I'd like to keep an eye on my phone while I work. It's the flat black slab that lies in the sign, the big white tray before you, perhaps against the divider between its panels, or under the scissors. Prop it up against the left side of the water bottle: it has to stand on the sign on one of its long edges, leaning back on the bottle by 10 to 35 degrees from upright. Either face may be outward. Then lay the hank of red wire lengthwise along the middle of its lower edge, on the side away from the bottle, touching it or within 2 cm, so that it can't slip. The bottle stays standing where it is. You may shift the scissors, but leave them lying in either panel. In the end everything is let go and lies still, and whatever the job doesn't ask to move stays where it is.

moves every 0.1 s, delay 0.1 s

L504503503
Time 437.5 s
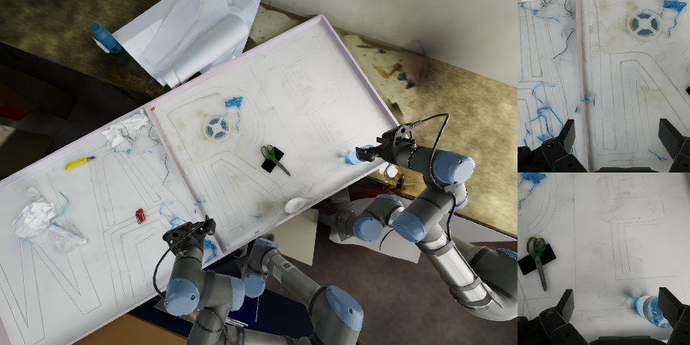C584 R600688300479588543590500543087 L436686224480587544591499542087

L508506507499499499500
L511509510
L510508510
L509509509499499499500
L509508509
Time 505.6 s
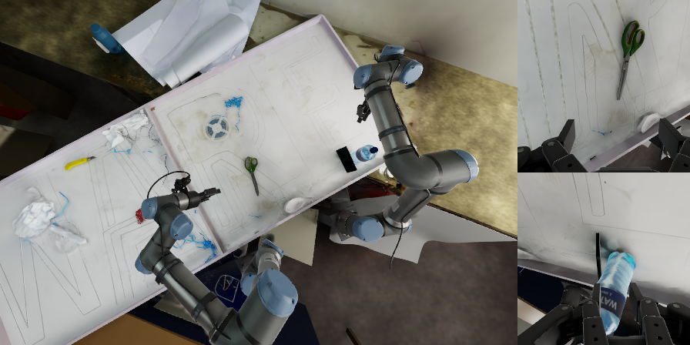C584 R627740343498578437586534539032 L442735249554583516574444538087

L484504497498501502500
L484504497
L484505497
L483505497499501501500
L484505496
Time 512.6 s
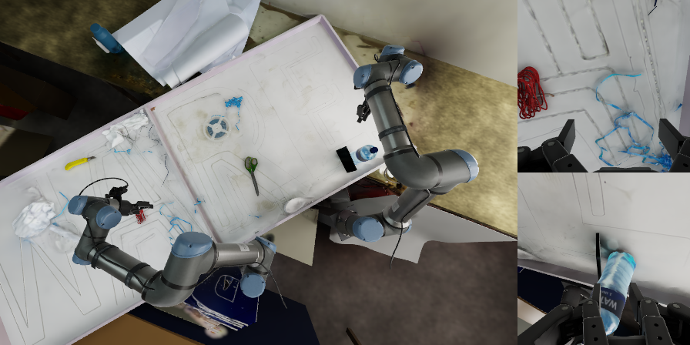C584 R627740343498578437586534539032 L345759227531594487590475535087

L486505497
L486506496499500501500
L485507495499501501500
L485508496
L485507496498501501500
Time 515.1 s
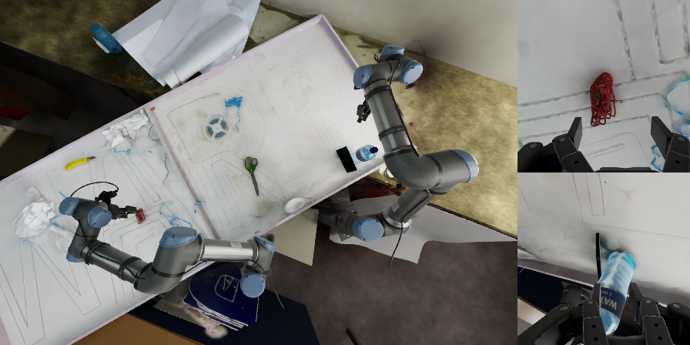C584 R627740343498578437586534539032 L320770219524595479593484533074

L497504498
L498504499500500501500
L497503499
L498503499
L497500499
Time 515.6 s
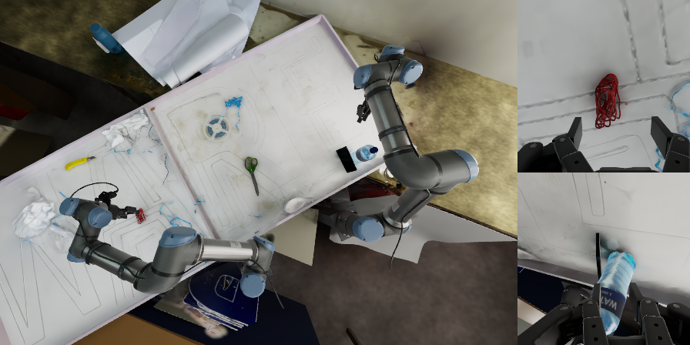C584 R627740343498578437586534539032 L319772219523595479593485533074

L498502499
L498503499
L498503499
L498503499499500500500
L498503499
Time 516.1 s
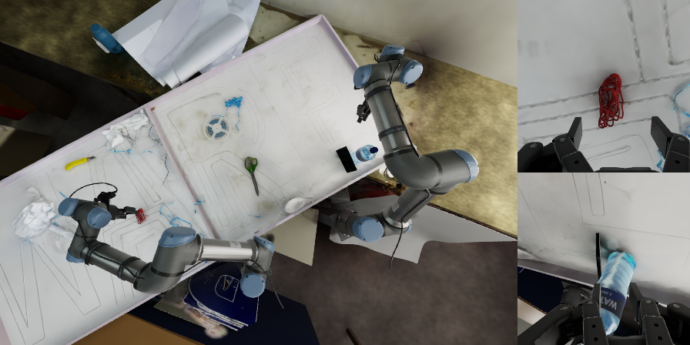C584 R627740343498578437586534539032 L318772218523595479593485533074

L498503499
L498503500
L498503499
L499503499
L500502499
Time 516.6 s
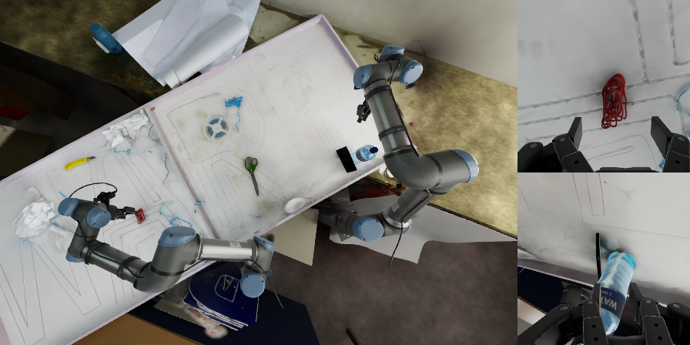C584 R627740343498578437586534539032 L317772218522595478593485533074

hold
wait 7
L502505499500501500500
L505510498500502500500
L506512497
L503504499
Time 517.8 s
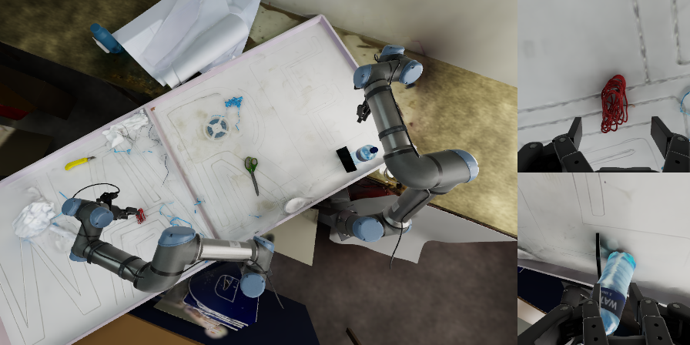C584 R627740343498578437586534539032 L318776217523595478594485532074

L502503499
L501504499500501501500
L502507498
L501505498
L502504499
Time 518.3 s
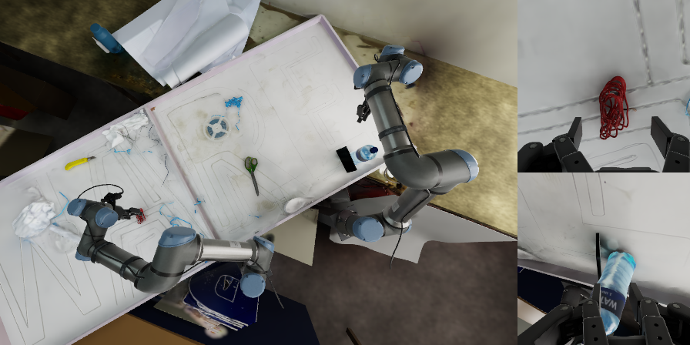C584 R627740343498578437586534539032 L320780216522595477594485530074

L501503499
L501503499
L501503498
L501502498
L500501499
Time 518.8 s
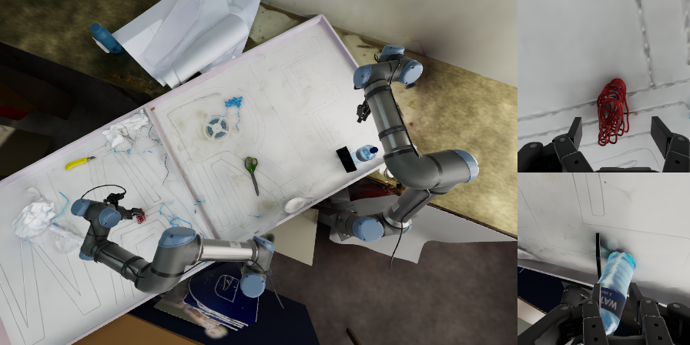C584 R627740343498578437586534539032 L321782216522595477594485530074

L500500500
L500501499
L500501499
L499500499
L500500500
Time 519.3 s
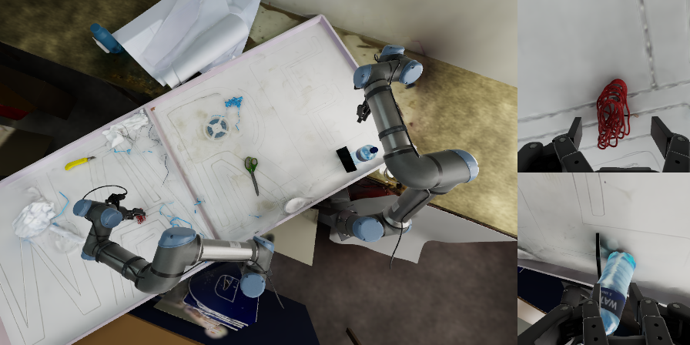C584 R627740343498578437586534539032 L321784215522595477594485530074

L500501499
L500501499
L500500500
L500500500
L500500500
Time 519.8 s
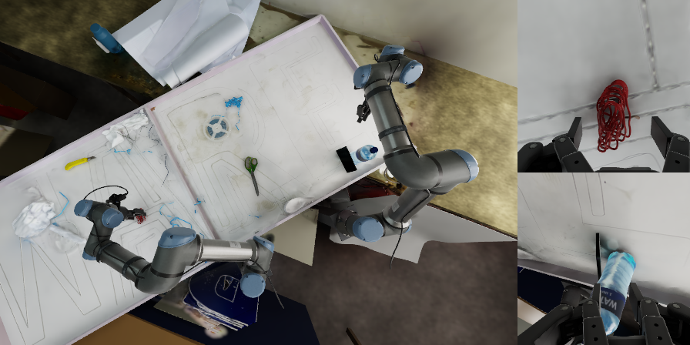C584 R627740343498578437586534539032 L321785215522595477594485530074

L500500500
L500501499
hold
L499500499
L499499500500501500460
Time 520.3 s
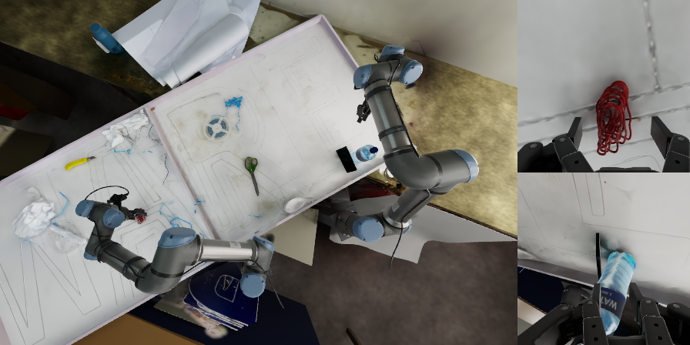C584 R627740343498578437586534539032 L321786215522595478594485530074

L499499500500501500460
L500498500500500500460
L500499501500500501460
L500499501500500501470
L500499501500500500476
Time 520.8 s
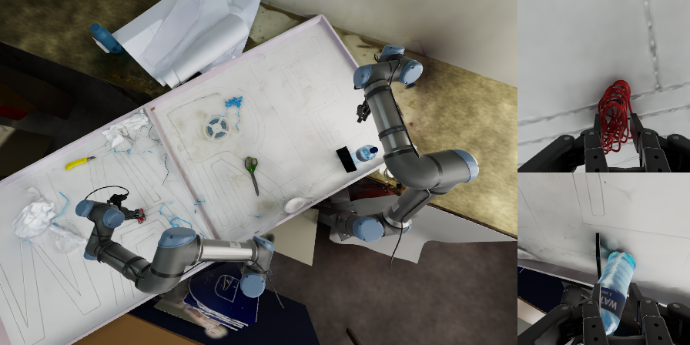C584 R627740343498578437586534539032 L321786215522595477594486530032

L500499500500500500476
L500499500500500500476
L500501500500500500478
L500500500500500500478
L500500500500500500478
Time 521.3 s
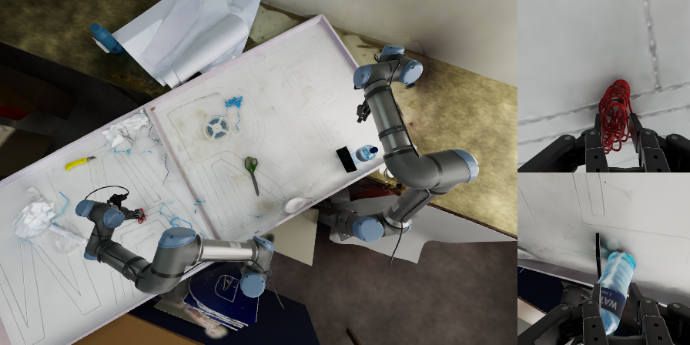C584 R627740343498578437586534539032 L321786215521595477594486530031

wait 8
L500488500
L500476500
L511459503
L522451507
L526464508
L520483506
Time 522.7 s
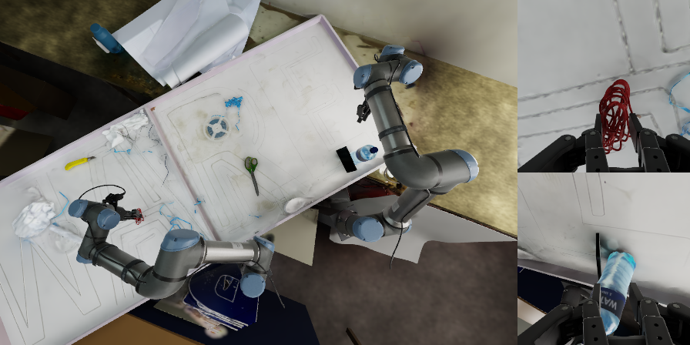C584 R627740343498578437586534539032 L327771216521595477594486530030

L516497504500500499490
L515496505
L516496505
L516496505
L516496505
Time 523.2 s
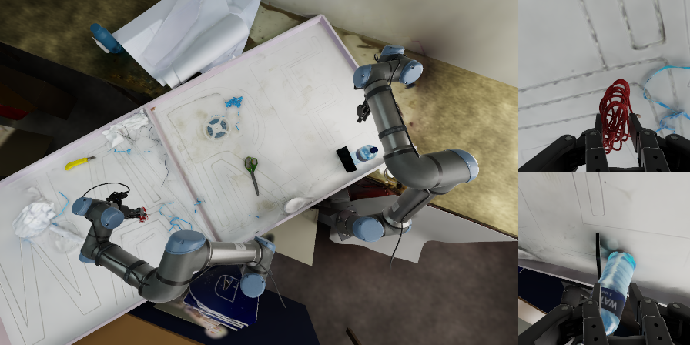C584 R627740343498578437586534539032 L335770218523595477594485530030

L515496505
L516496505
L516496505
L516496505
L515497505
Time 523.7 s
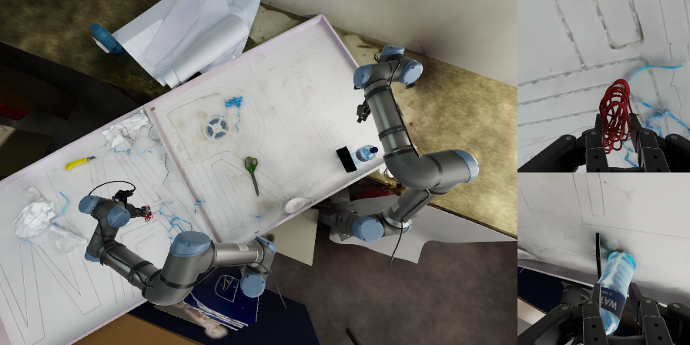C584 R627740343498578437586534539032 L342769220523595477594485530030

L515497505
L516497505
L516496504
L516497504
L510497503
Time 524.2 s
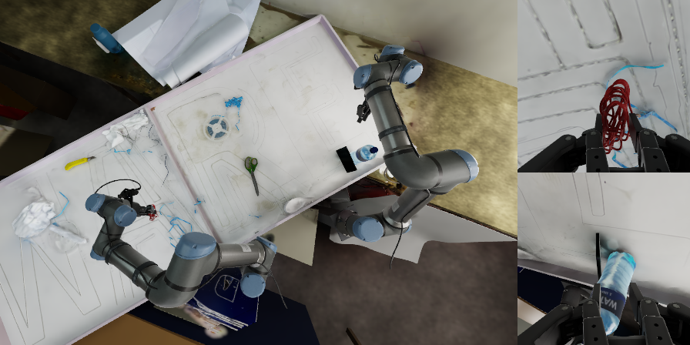C584 R627740343498578437586534539032 L349768222523595477594485530030

L510497504
L511497504
L516497505
L516497505
L516497505
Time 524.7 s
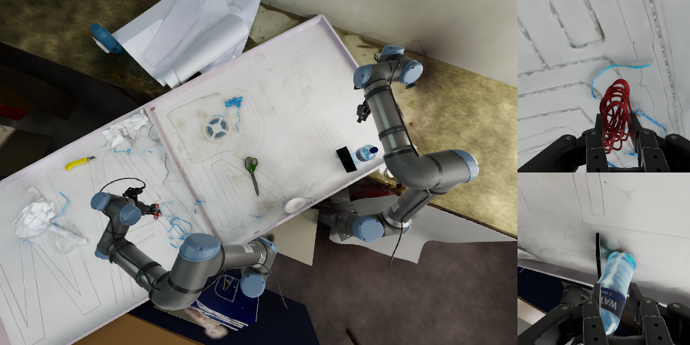C584 R627740343498578437586534539032 L354768223523595477594485530030

L515497505
L515497505501500499490
L516496505
L510497503
L511497503
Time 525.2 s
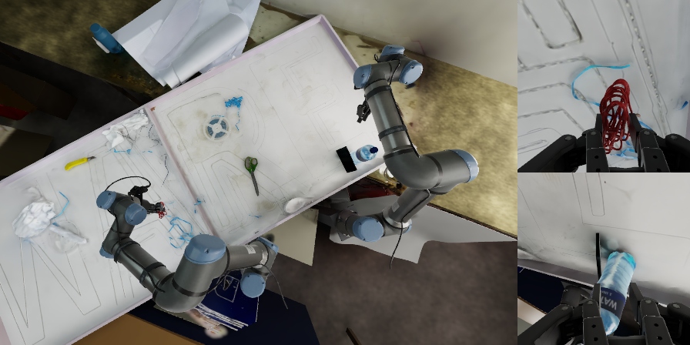C584 R627740343498578437586534539032 L361767225523595478594484530030

L511498504
L516497505
L515497505
L516497504
L516497505
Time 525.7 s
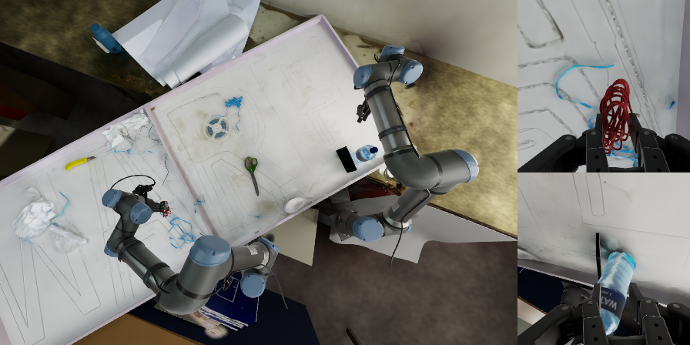C584 R627740343498578437586534539032 L367767227523595478594484530030

L516497505
L515497505
L510498503
L510497503
L512497504
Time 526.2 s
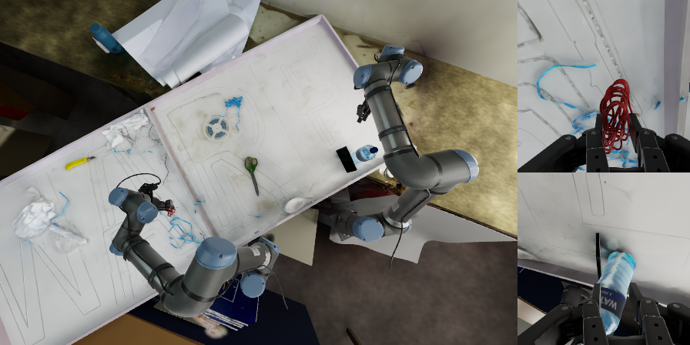C584 R627740343498578437586534539032 L373766228523595478594484530030

L516497505
L516497505
L516497505
L516497505
L515497505
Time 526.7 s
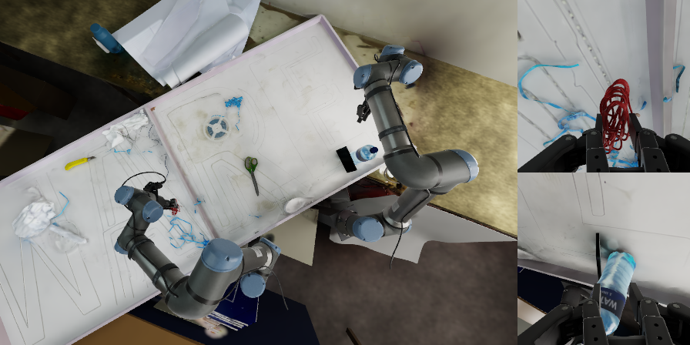C584 R627740343498578437586534539032 L380765230523595478594484530029

L515497505
L516497505
L516497505
L516497504
L516497504
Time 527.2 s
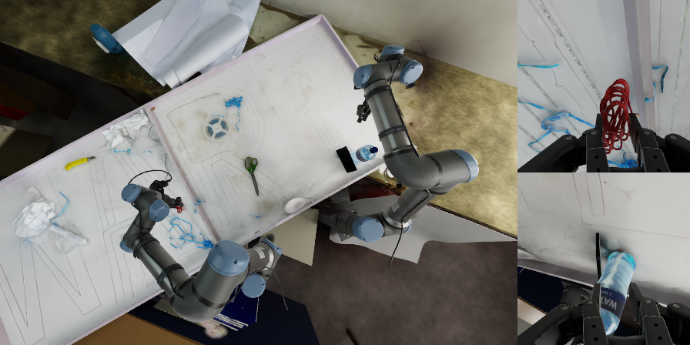C584 R627740343498578437586534539032 L388765232523595478594484530029

L516497505
L516497505
L515497505
L516497504
L516497505
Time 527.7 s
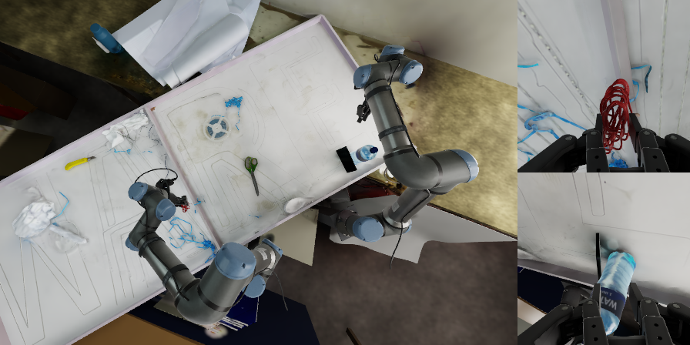C584 R627740343498578437586534539032 L394764234523595478594484530029

L516498505
L516498505
L516498505
L516497505
L515498505500500499490
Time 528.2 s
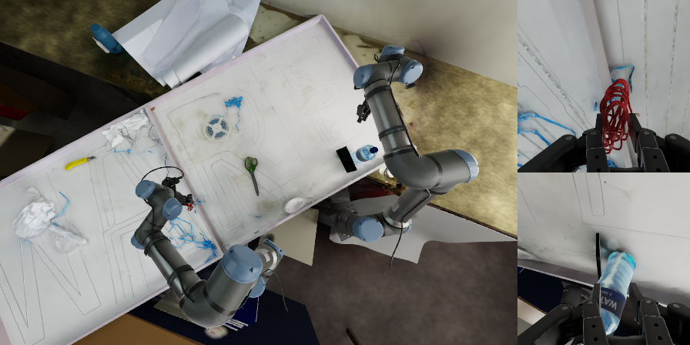C584 R627740343498578437586534539032 L402763236523595478594484530029

L516498505
L516498504
L517498504
L516498504
L516498505
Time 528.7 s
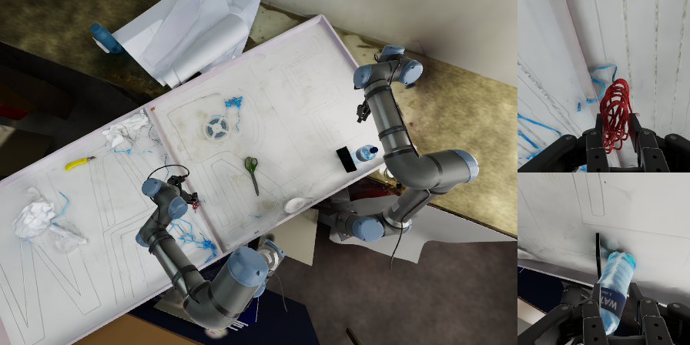C584 R627740343498578437586534539032 L410763238524594478594483530029

L516498505
L516498505
L516498505
L516498505
L516498505
